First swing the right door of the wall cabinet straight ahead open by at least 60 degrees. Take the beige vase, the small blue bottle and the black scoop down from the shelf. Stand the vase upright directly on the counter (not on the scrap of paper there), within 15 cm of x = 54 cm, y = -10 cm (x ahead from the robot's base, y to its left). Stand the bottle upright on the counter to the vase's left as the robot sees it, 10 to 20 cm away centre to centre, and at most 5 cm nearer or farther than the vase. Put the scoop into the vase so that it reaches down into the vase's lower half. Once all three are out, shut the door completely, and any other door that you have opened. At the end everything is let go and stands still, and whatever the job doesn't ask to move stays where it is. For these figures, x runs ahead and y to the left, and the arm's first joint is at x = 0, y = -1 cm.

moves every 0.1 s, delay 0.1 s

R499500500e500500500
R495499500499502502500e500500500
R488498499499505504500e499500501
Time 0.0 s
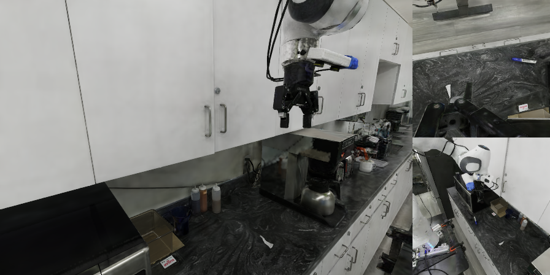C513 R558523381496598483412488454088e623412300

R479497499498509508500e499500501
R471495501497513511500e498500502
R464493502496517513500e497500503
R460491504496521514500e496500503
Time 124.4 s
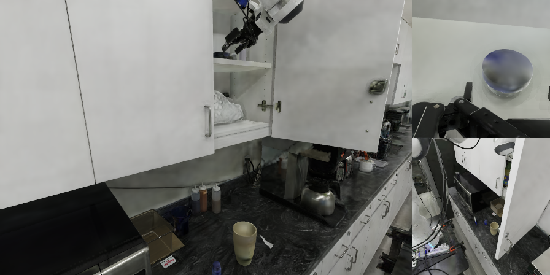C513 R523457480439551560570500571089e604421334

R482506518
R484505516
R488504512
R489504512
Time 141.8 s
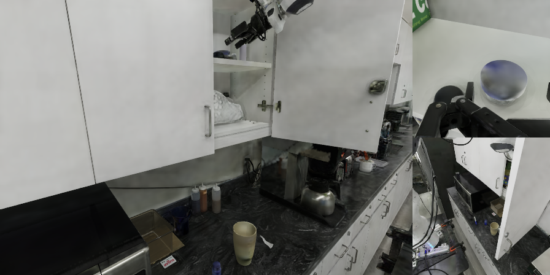C513 R525452469426545550555499583086e609417327

R518506459499485501500
R513507462499486501500
R510507467499488501500
R508507472499490500500
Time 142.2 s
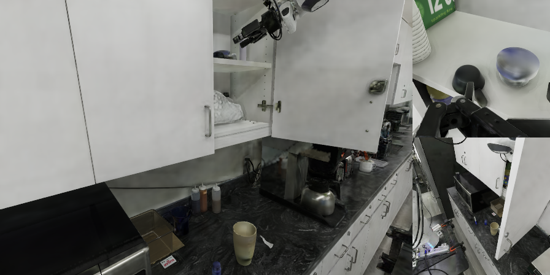C513 R529452461419543540544499590086e613415322

R508506476499492500460
R507505478499492500460
R508504478499493501460
R508504479499493501470
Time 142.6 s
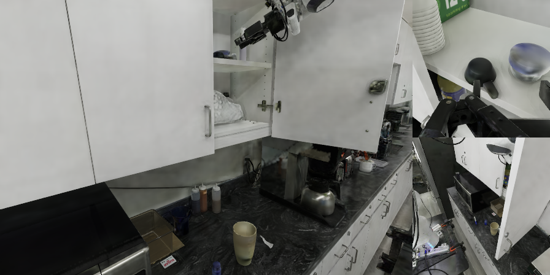C513 R530454456416543534537499593067e614415321

R508504480499493501481
R508503482499495501491
R507502486498497500500
R507502487
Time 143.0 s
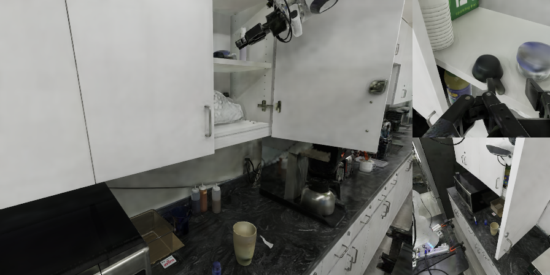C513 R530454454414542530532498595043e614415320

R506501488
R506502488
R506502489
R506502490
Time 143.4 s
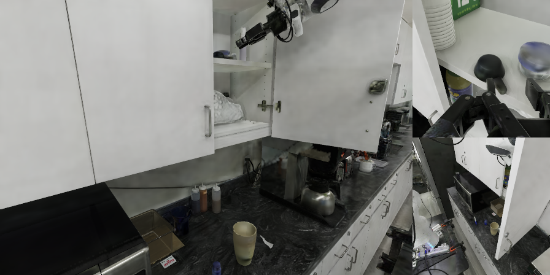C513 R530454453414542529532499595043e615414319

R505501493
R503501496
R501501499
hold
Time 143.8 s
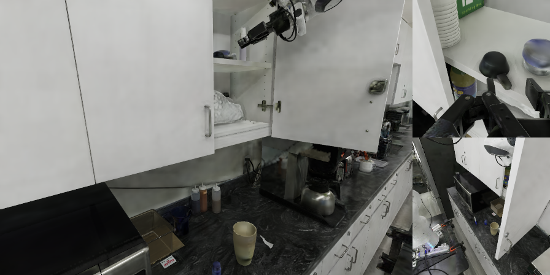C513 R532454451414542528531500595043e615414318

R500502501
R500501502
R499501502
R499500502
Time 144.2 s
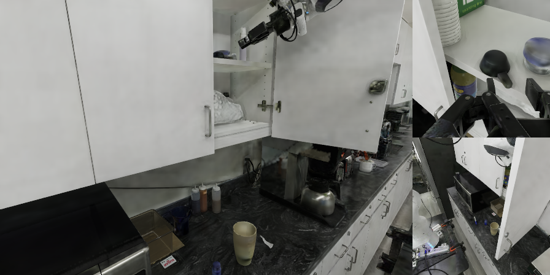C513 R532455450414543528531500595043e616414317

R499500502
R499500502
R499500502
R499500502
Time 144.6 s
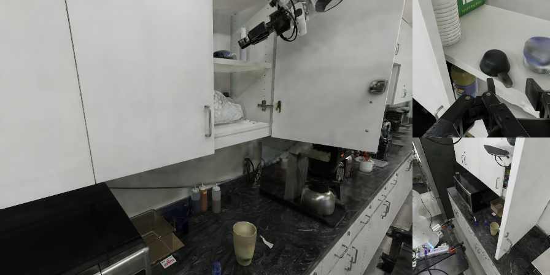C513 R532455450414543528531500595043e615414318

R493503504501498504500
R487507505502495507500
R478512509503493511500
R472515514505492513500
R470515517505494511500
R470513518505496508500
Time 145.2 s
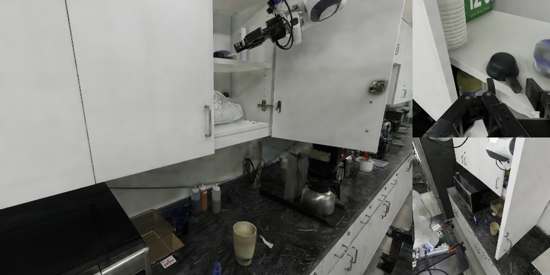C513 R527458450409536523525503597043e614415321

R474509516504498505500
R478506512504498504500
R484503510504499503500
R488501509504500503500
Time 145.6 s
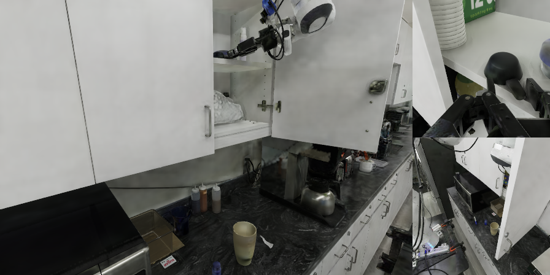C513 R521463453407532520522503597043e612417327

R491500503504500502500
R491500497503500502500
R492499494503500502500
R494499493503501502500
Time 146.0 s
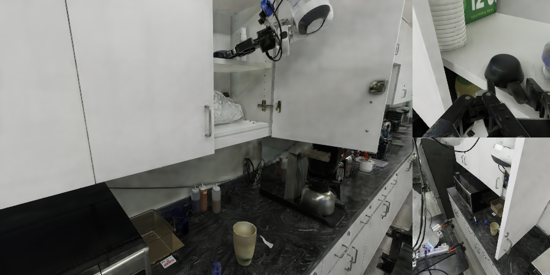C513 R520463453407531520521503598043e611417328

R498499494503501502490
R500499495503501502490
R501499495503501501474
R502499496503501501481
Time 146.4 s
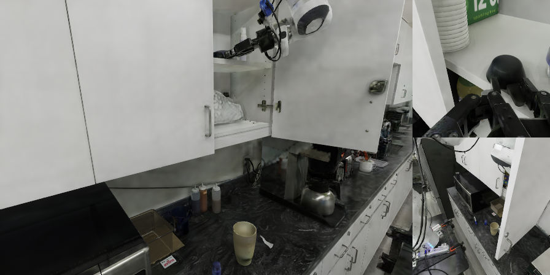C513 R519463452407531519521503598031e611417328

R502499496503501501471
R502500496503501501481
R501500496503501501486
R501500497503502501486
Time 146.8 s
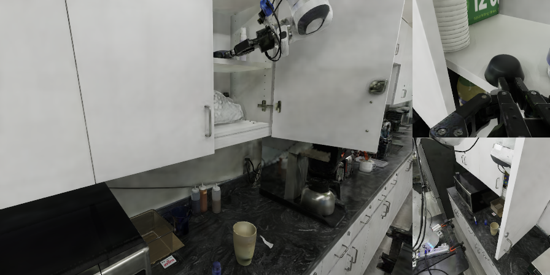C513 R519463452407531519521502598014e611417327

R501500498502502501486
hold
hold
hold
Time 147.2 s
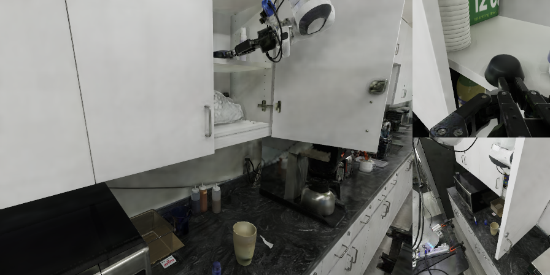C513 R519463451407529521522500598014e612417326

hold
R499494501
R500489501
R500483501
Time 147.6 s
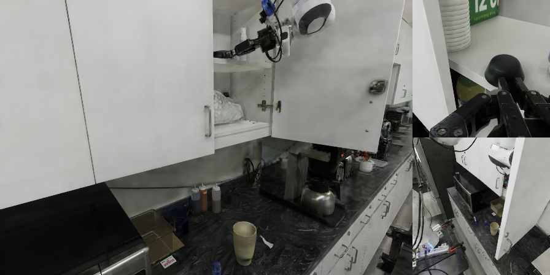C513 R519463451407529521522500597014e612416325

R500480502
R500484502
R499489503
R499494504
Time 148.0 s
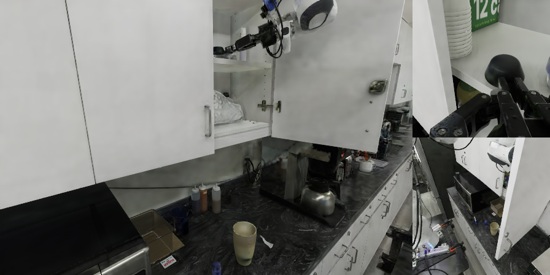C513 R519459450407528522523498597014e612416324

R499497505
R499498505497500499490
R499498505497500499490
R499498505
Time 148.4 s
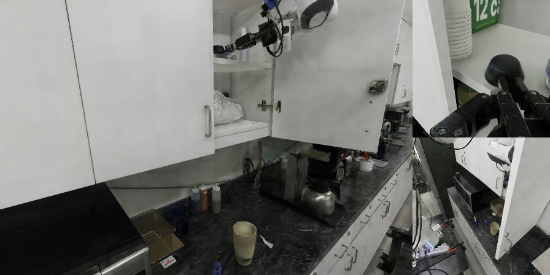C513 R519458450407528522523499597014e612416324

R499499504
R499501504
R499502504
R499503503
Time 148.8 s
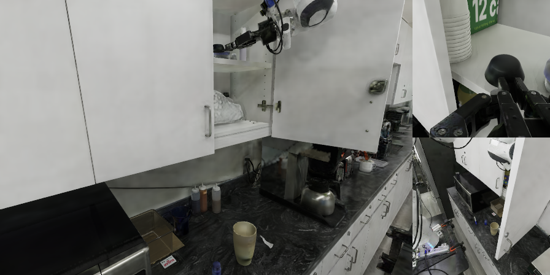C513 R519457451407529522523500597014e612416324

R499502502
hold
hold
R500498498
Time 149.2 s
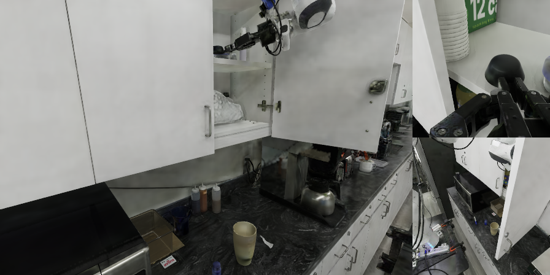C513 R519458452407529522523501597014e612416325

R501499498
R501499498
R501499497
R501499498
R501500498
hold
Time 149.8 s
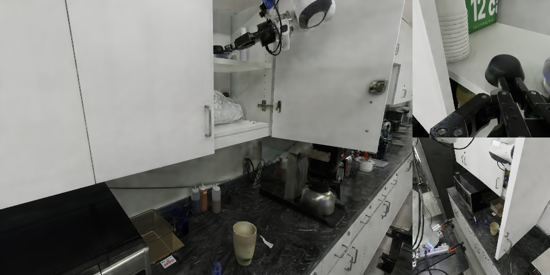C513 R519458452407529521523501597014e612416325

R508499489501499498490
R516499480501499497490
R525499468500499496490
R532499458500499495490
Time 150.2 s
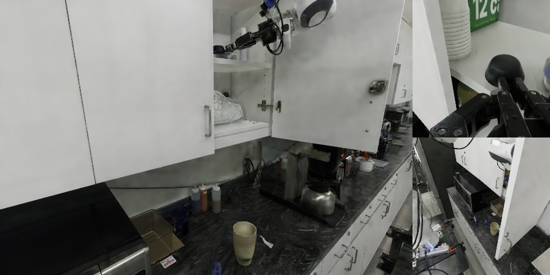C513 R520457450407531521522499598014e613416323

R535499452499499495490
R535506450499499493490
R534515450499499492490
R532522451499499491490
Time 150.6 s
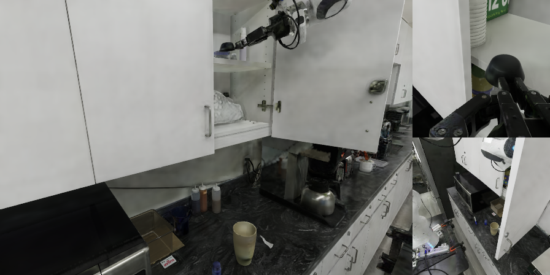C513 R528457440409536519519498598014e617413314

R525534458498499491490
R519542466498499490490
R514548472499499489490
R510538481499499492490
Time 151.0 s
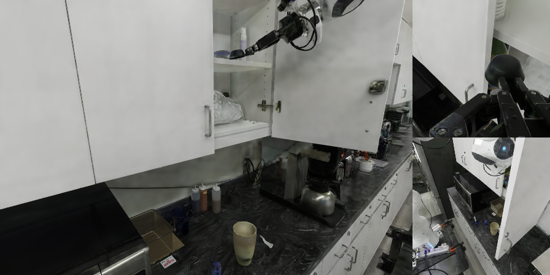C513 R535466430412545516517498599014e620412306

R508538485501500492490
R507540487502499491490
R507546487503499489490
R505537490503499491490
